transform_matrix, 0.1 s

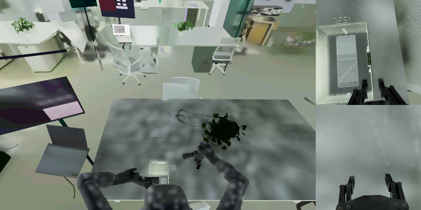R 483 -320 79, 0 0 -100, 100 -1 0, 62. L 316 59 45, -1 -54 -84, -100 2 0, 23. Camera -62 54 1358, 70 -3 -71, -2 -100 2
right matrix: 0.013 1.000 -0.004 0.483 1.000 -0.013 -0.005 -0.320 -0.005 -0.004 -1.000 0.079; gripper: 0.062
left matrix: -0.021 -1.000 -0.013 0.316 -0.840 0.025 -0.542 0.059 0.542 0.000 -0.840 0.045; gripper: 0.023

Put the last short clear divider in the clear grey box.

right matrix: -0.015 1.000 -0.004 0.483 1.000 0.014 -0.004 -0.286 -0.004 -0.004 -1.000 0.079; gripper: 0.063
left matrix: -0.022 -1.000 -0.011 0.317 -0.840 0.024 -0.543 0.069 0.543 -0.003 -0.840 0.063; gripper: 0.024
